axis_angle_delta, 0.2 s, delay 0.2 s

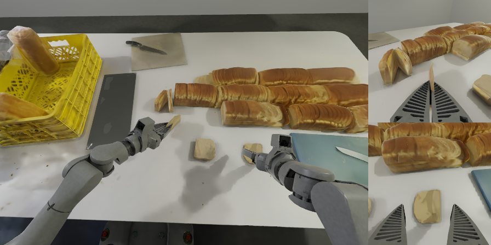R 472 -536 67, 52 -9 -85, -16 -99 0, 113. L 601 -155 64, 68 -51 -53, -60 -80 1, 0. Camera 226 -250 721, 51 4 -86, 3 -100 -3

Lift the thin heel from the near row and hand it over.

right position: 0.0 0.0 0.0; rotation: -0.28 0.27 -0.92 0.2; gripper: 11.5
left position: -0.8 1.8 5.8; rotation: -0.46 -0.59 0.66 3.6
